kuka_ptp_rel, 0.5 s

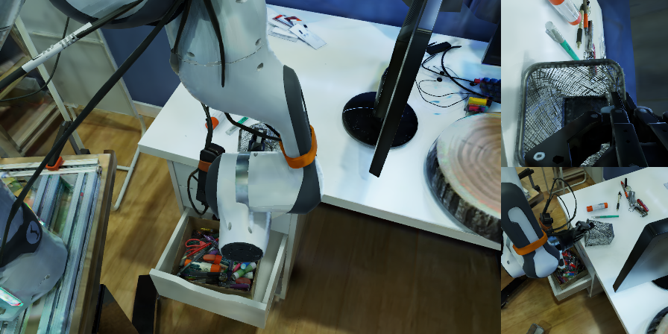R joints 12 42 -4 -134 108 101 -75, 432 286 92, 17 96 -22, 19 18 96, 6. Camera 362 -338 748, 5 63 -78, 100 -9 0

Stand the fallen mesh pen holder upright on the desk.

PTP_REL {A1 -0.07, A2 -6.38, A3 -0.06, A4 -3.59, A5 -1.01, A6 1.14, A7 2.58}
GRIP(0.1)
